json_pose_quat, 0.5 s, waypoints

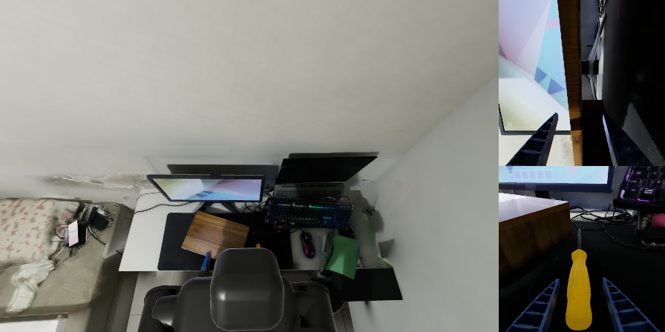R 190 -107 20, 93 27 -26, 28 -96 0, 51. L 202 172 70, 99 -16 -1, -1 0 -100, 51. Camera 76 -38 1239, 48 -1 -87, -2 -100 0
{"right": {"position": [0.190, -0.107, 0.020], "rotation": [0.085, -0.785, -0.113, -0.603], "gripper": 0.051}, "left": {"position": [0.202, 0.172, 0.070], "rotation": [0.458, -0.461, 0.540, -0.535], "gripper": 0.051}}

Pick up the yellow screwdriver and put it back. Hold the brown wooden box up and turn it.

{"right": {"position": [0.191, -0.104, 0.010], "rotation": [0.086, -0.785, -0.112, -0.603]}, "left": {"position": [0.221, 0.167, 0.072], "rotation": [0.458, -0.460, 0.540, -0.536]}}
